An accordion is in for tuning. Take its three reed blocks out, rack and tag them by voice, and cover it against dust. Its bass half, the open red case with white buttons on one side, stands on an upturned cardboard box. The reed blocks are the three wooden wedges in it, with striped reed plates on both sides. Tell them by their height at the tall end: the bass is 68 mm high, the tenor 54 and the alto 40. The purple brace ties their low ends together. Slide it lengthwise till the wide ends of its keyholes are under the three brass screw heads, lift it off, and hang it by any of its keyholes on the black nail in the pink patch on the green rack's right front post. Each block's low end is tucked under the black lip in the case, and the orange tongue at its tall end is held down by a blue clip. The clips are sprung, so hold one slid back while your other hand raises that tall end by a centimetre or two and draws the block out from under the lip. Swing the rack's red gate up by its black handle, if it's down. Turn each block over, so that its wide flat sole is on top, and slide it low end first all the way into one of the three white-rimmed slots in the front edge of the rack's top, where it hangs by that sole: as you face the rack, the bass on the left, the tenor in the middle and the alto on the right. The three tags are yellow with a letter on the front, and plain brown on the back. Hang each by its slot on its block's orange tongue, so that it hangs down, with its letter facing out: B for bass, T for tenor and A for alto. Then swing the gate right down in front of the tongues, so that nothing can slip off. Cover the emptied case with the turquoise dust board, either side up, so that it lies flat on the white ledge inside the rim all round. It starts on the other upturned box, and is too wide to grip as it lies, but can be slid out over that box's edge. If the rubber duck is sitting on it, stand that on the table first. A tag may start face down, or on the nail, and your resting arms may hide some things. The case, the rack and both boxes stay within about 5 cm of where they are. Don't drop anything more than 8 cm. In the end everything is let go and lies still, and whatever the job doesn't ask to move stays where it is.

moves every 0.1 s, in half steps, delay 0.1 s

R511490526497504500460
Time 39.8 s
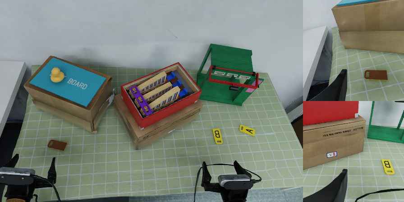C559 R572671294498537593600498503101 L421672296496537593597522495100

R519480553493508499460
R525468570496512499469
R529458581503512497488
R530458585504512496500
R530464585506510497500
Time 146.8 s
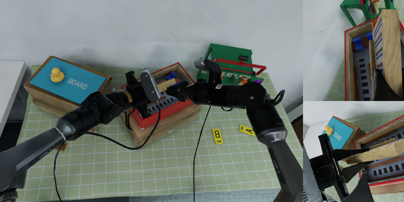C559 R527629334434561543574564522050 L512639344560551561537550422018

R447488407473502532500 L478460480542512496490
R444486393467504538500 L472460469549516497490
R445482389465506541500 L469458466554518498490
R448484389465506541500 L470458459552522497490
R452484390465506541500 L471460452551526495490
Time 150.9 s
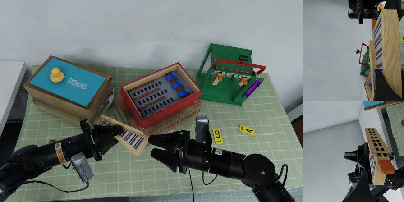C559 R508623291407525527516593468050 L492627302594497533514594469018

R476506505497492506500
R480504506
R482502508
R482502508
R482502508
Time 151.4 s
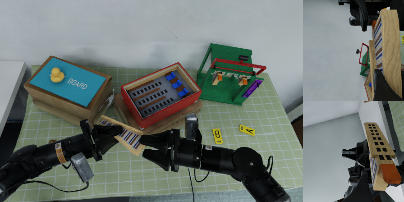C559 R504624292406524522516593467050 L492627302594497533514594469018

R482500508
R488498508
R495496506
R496494504
R497494503
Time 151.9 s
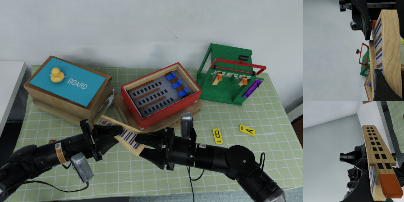C559 R502626293406525523516593466050 L492627302594497533514594469018

R497494503501500501460
R497494503501500501460
R497494503501500501472
R499502501500500500490
R500502500500500500491
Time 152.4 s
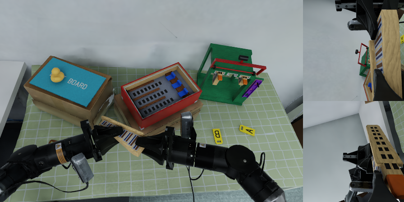C559 R502625294406524524515593467018 L492628301595498532513594469018

R500502500500500500491
hold
hold
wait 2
L501498501500500500529
L501500501500500500529
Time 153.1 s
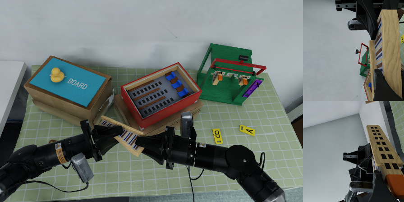C559 R502625294406524524515593467018 L492627302595497533513594469025

L500500500500500500520
R500494500 L500508500
R500494500 L500508500
R500494500 L501508499
R500494500 L501508499
R518502525503502497490 L501508499
R534508548506504497490 L500508500
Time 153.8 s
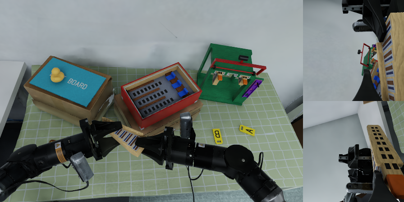C559 R502626294406525524516593466018 L492626302594496533514594470045

R534508548507504495490 L500506500
R535512538518508487490 L500506500
R538514530526512478490 L500506500
R542516528531516472490 L500504500
R545516528534520469490
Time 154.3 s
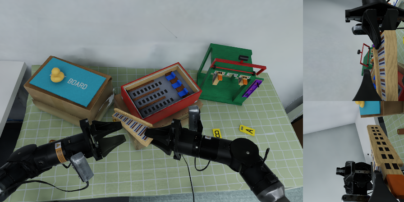C559 R509629302410530531521594472018 L492626302594496533514594470045

R548516534536522468490
R552520538534524466490
R554522539533524468490
R555522540533524468490
R557518542533524468490
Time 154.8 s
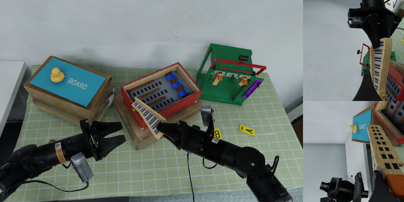C559 R518633309423538551538592488018 L492626302595496532514594470045

R558516543533522468490
R561514546533522465490
R564514546533524465490
R568512550534524463490
R571510550533526465490
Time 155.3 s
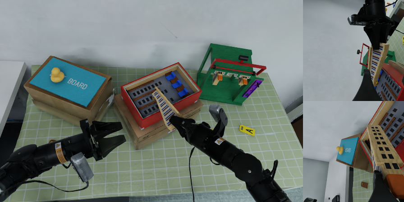C559 R530637318444541571558581499018 L492627302594497533514594470045

R571508550533524465490
R571506550533524462490
R574508550531522461490
R574512550531522458490
R575514548529522456490
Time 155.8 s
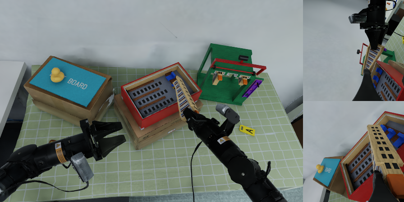C559 R543639327464537586575566503018 L492627302594497533514594470045

R577516547529520456490
R578516542527520457490
R577518541527518457490
R578522537522516455490
R582526532522516455490
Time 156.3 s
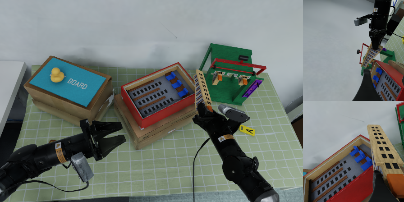C559 R556645334484531594590544501018 L492627302594497533514594470045

R559516522516512468490
R557520515513510471490
R563526512510510468490
R561530510509508470490
R561534505507508471490
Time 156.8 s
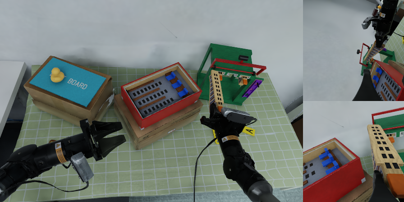C559 R571653338501527596598521493018 L492627302594497533514594470045

R564536499505508474490
R566538496503508476490
R562538492501508479490
R552532491502506483490
R544526491502506486490
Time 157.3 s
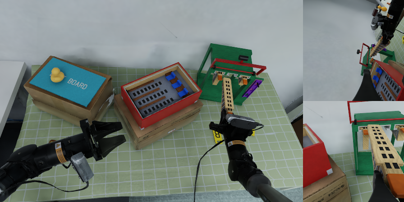C559 R584663337512528595599507486018 L492627302594497533514594470045

R535520494502504489490
R524512495501502490490
R514504505501500493490
R509500514503498494490
R506496520504498496490
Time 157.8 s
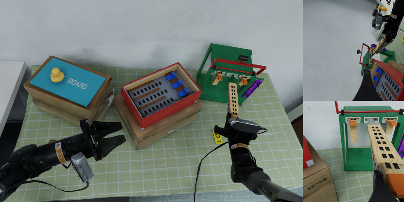C559 R589667336516530594598503483018 L492627302594497533514594470045

R507488522507498495490
R507484525507498495490
R508486524507498495490
R507486522507498495490
R506486517506498497490
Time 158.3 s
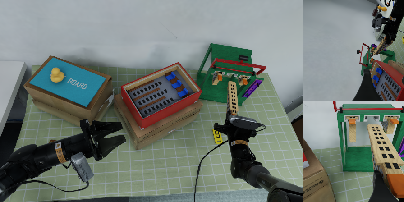C559 R590668340516530594599502483018 L492627302594497533514594470045

R503484511506498497490
R503486508506500497490
R502488507
R502488507506500497490
R503488506
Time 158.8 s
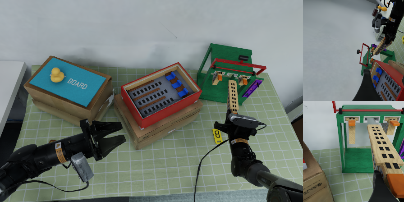C559 R591668341516529594599501483018 L492627302594497533514594470045

R502490504
R499492504
R500494503
hold
hold
